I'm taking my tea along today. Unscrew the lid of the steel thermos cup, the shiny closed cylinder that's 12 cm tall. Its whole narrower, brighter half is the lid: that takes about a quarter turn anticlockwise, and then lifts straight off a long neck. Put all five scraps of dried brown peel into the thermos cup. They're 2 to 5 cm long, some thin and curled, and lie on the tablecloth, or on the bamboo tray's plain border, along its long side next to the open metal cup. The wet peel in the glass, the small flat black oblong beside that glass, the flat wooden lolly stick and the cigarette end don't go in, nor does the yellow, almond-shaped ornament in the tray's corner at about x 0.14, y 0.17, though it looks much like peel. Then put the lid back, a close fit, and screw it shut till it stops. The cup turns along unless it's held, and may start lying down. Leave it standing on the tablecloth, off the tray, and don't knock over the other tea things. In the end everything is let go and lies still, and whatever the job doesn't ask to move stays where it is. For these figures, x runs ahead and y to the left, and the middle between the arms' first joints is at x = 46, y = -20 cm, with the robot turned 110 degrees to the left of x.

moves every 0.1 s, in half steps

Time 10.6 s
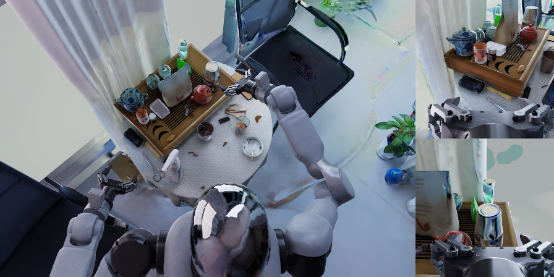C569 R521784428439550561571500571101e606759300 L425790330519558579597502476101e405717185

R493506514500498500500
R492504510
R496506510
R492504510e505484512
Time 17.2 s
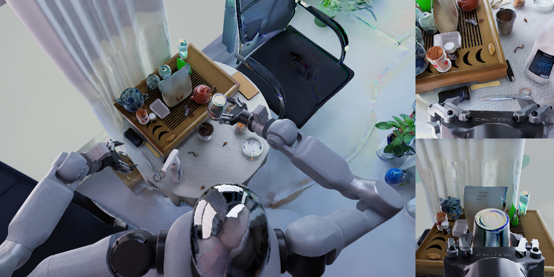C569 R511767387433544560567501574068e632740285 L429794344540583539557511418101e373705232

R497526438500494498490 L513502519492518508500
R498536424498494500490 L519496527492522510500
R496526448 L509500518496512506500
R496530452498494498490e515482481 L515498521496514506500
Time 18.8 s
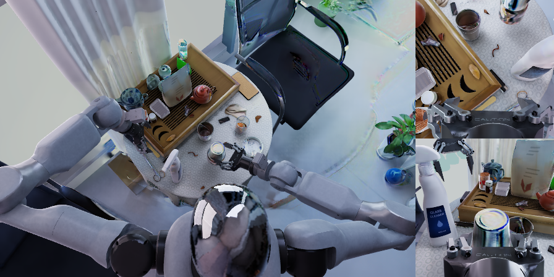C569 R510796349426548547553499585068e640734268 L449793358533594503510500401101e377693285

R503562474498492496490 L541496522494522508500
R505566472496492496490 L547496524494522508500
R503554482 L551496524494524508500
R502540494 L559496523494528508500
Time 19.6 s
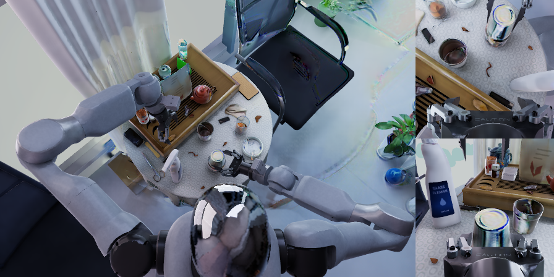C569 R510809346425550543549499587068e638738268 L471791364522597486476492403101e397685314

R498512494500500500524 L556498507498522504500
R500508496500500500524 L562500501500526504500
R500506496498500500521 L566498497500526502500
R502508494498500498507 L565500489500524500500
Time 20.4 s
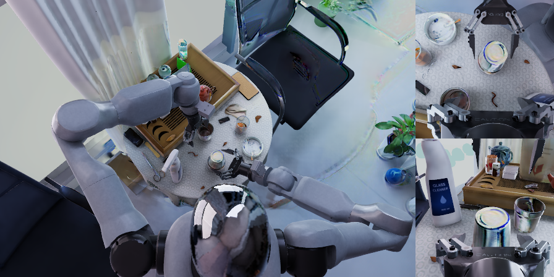C569 R510811346425549544549499587092e637740268 L497792359515597482445493417101e415684327

R502536498 L554506452504522496500e524494511
R504526500 L540504468504516498500e520492509
R502522500 L529504471502512498500
R500520498e492516492 L525504473502510496500
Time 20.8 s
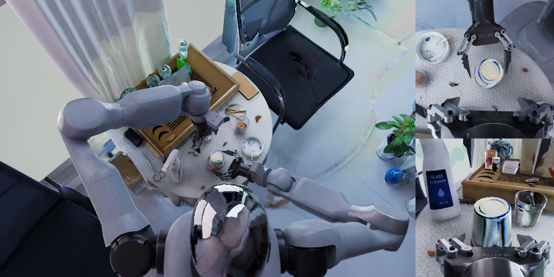C569 R510816346425549543549499587092e636742268 L504792352516597483437496422101e418683329

R500522496e492514492 L527504471502510496500
R502516500 L521502477502510496500
R502512502 L517502481502508498500
R502512500 L515502485502506498500
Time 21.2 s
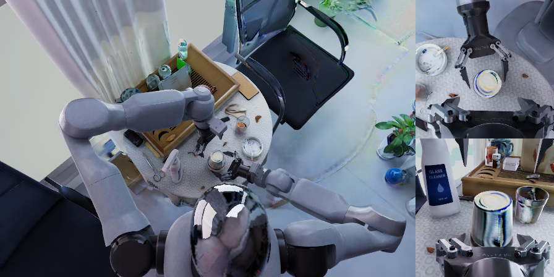C569 R510818346425550544550499587092e635744267 L508793348517597483433499426101e419684329

R502510498 L515502487
R502510498 L510502490502504498500
R500508498 L510502490
R500510498 L510502490
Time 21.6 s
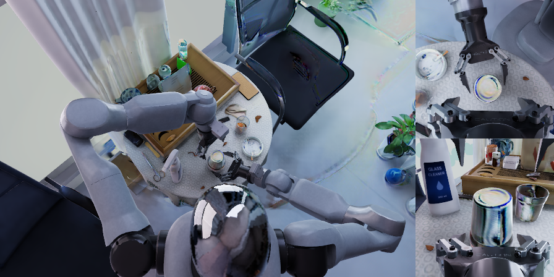C569 R510820346425550544550499587092e635744267 L510793346517597484431500428101e420684330

R500508498 L510502490500504500500
R500508498 L508500490
R500504498500498500466 L504500494
R500504498500498500466
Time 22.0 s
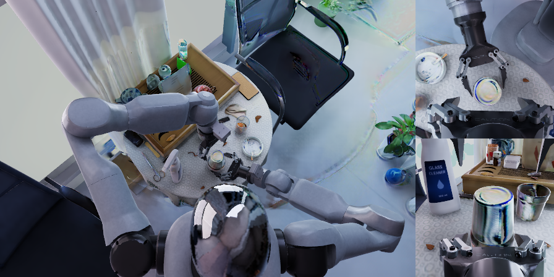C569 R510820345424549543549499587079e635744267 L511793345517597484430500429101e421684330

R502504500500500500474
R502504500500500500484
R502504500500500498484
R502504500500500498484
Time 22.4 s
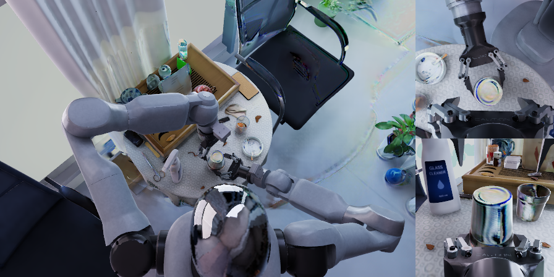C569 R510820345424549543549499587075e635744267 L511793345517597484430500429101e421684330

hold
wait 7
L500528498
L498556496
L496546496
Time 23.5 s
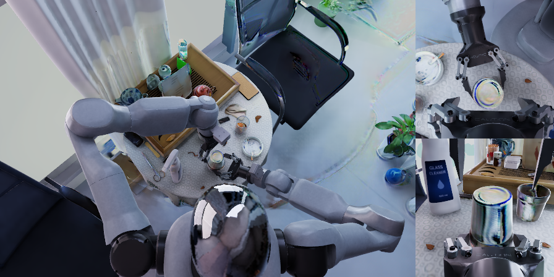C569 R510820345424549543549499587075e635744267 L511800344517597484430500429101e422687331

L500536498500500498493
L506536500502500498493
L500532494500500500494
L502524498500500500492
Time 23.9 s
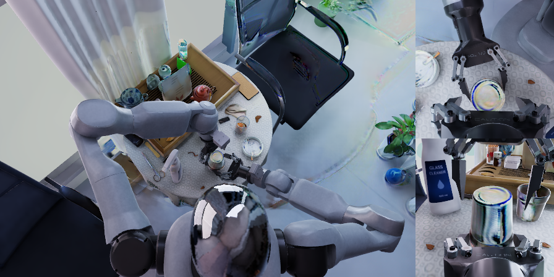C569 R510820345424549543549499587075e635744267 L512806343518597484429501429094e423691332

L502524500500498500493
L500526498500498500495
L500520500
L500512500
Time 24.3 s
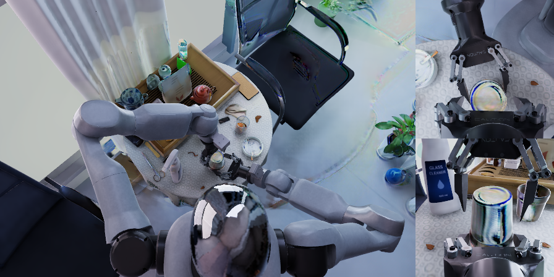C569 R510820345424549543549499587075e635744267 L513810343518597484430501429088e423693333

L500504502500500502462
L498502504500500502462
L496502504500500500471
L496502502500500500481
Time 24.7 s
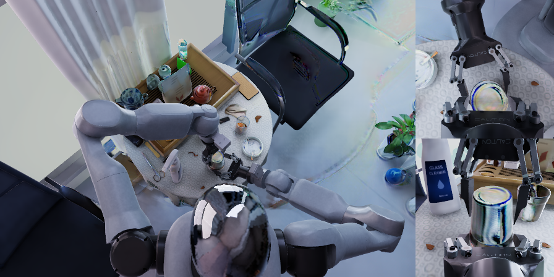C569 R510820346424549543549499587075e635745267 L513810343518597484429501429070e424694333

L496500502500500500481
L496502502500500500481
L496502502500482500490
L498500502500466500490
L498500502500460500490
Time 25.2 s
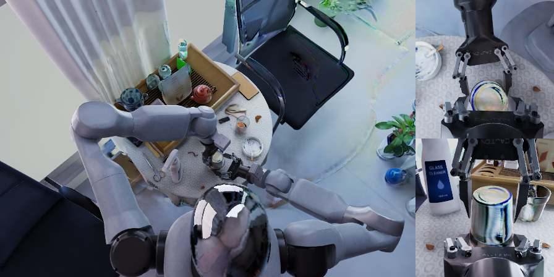C569 R510820346424549543549499587075e635745267 L513810343520597487441501419070e421695332

L498502502500460500490
L498502500500460500490e484500491
L498500500500460500490e488492493
L496502500500462502490
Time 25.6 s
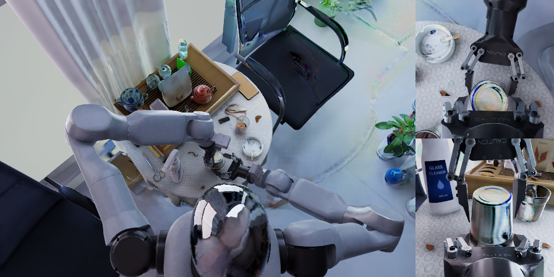C569 R510820346424549543549499587075e635745267 L513810343523597493468501405070e418695330

L496502500500460502490
L498500500500460500490e522440505
L496502500502462502490
L496502500502462502490
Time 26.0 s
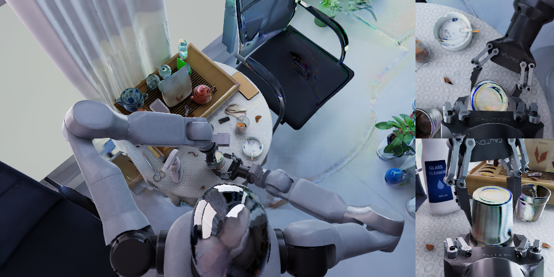C569 R510820346424549543549499587075e635745267 L513810344524597500498501400070e420688330

L496502500500462502490e514472503
L496500498500462500490e510482500
L496500500500462500490
L496502498500462502490
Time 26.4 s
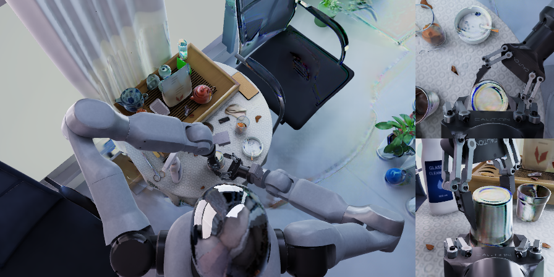C569 R510820346424549543549499587075e635745267 L513810344523597507526501404070e421686331

L498502498500462502490e514490505
L498500498500462500490e526474507
L496502498500462502490
L498502498500462502490
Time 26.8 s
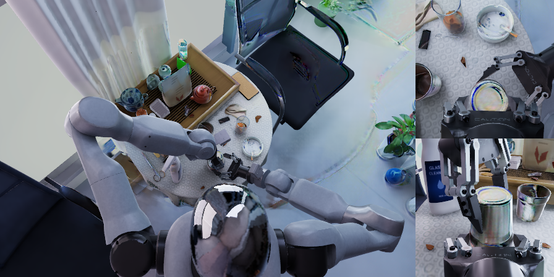C569 R510820346424549543549499587075e635745267 L513810344520597513553500415070e424684331

L498500498500462502490e524486507
L498498498500478500490e526476505
L498498498
L498488498
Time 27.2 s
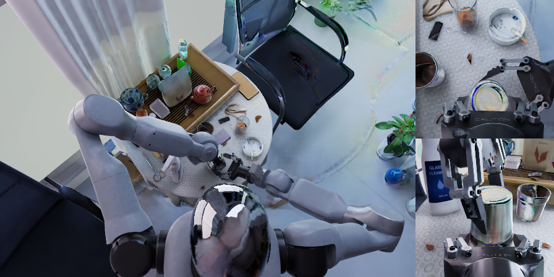C569 R510820346424549543549499587075e635745267 L513810344518597516564500423070e427681332

L498480498
L498484498e508476496
L498494498e510484498
hold
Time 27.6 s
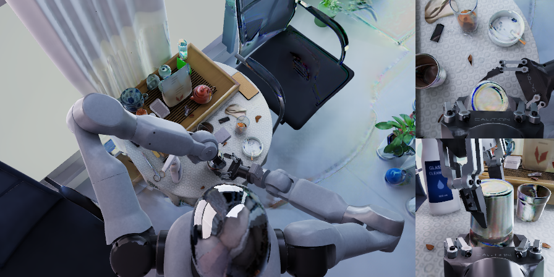C569 R510820346424549543549499587075e635745267 L513807344518597516564500423070e427678331

hold
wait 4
L500484498
L502466500
L502448500
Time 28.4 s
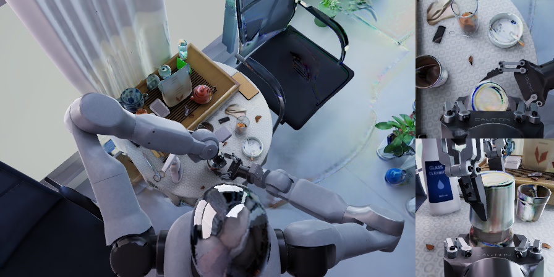C569 R510820346424549543549499587075e635745267 L513803344518597515564501423070e427674330

L502438500e503440478
L502434498e505432474
L502436500
L504462498
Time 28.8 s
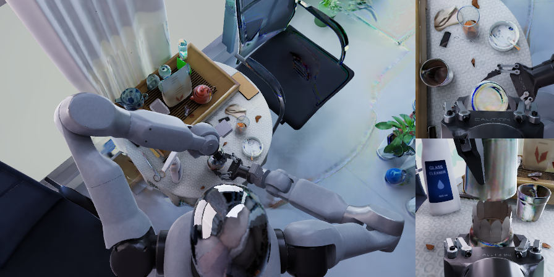C569 R510820346424549543549499587075e635745267 L512791344517597515564501423070e427664326

L510484502
L506496498
L506496500
L506498500
L506496500
L506496500
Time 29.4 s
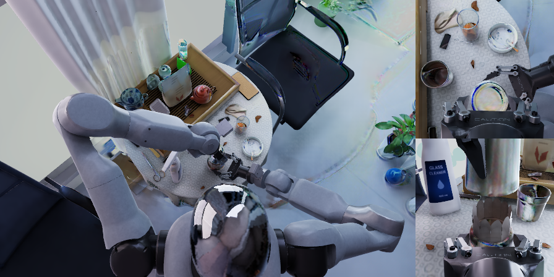C569 R510820346424549543549499587075e635745267 L513790344518597515564501423070e426663325

L504498502
hold
hold
hold
R502502500498500500521 L498474502
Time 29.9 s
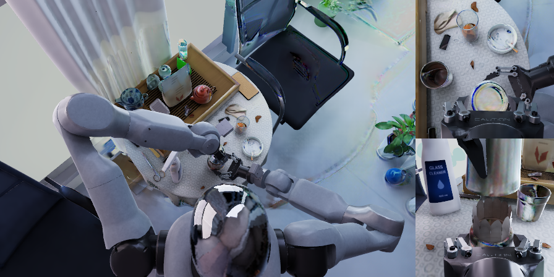C569 R510821345425550543549499587076e635744267 L513789344518597515564500423070e426662324

R502502500498500500521 L496448502502502500490
R510490494500500502520 L488432505502504498490e488438455
R515472487502500504508 L478434503502506498490e485432445
R523472483 L470434509504506500490
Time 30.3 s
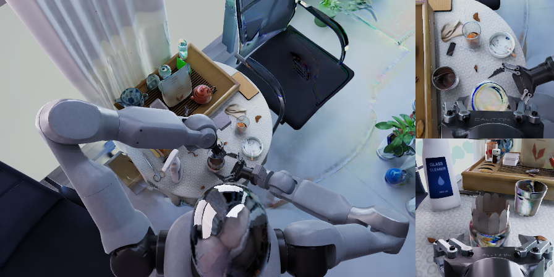C569 R514820344425550543549499587097e637740266 L510776345520597517561501421070e423651315

R535454476 L464424506504508498490
R550438468500500500500 L460408508504510496490e450448416
R517412487496496494491 L452402508506510494490e471422389
R476388509492494492491 L442408507506510496490
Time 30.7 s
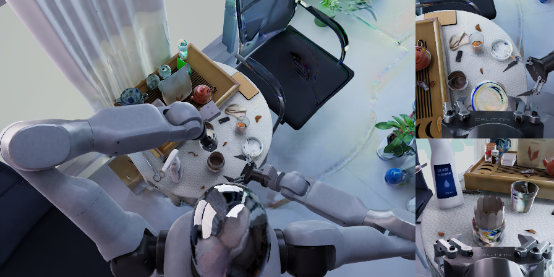C569 R522810340428556541549501587093e643729263 L502757347524595518555502416070e414640297

R451366526496494494480 L428420501504512494490
R453370524494494490484e493510524 L422422498506512492490e464464376
R457394516494494492480e489522530 L430446495504508494490e464484402
R459412512498496494488 L444468493502506496490
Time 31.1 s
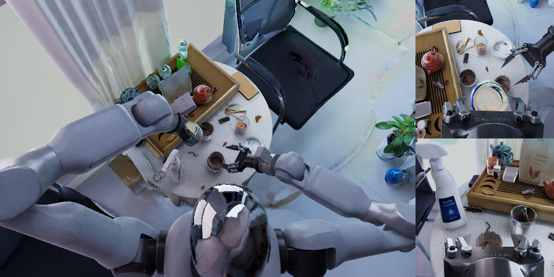C569 R515790344432564535547502588070e642729269 L489743347530593520547503412070e407634275

R466434508496496492483 L450480492502506494490
R464430508496494492488 L452476494502508492490e475504441
R472446509498496494487e498432586 L460486492500506494490e500488448
R482468507500496492492 L464496496502502498490
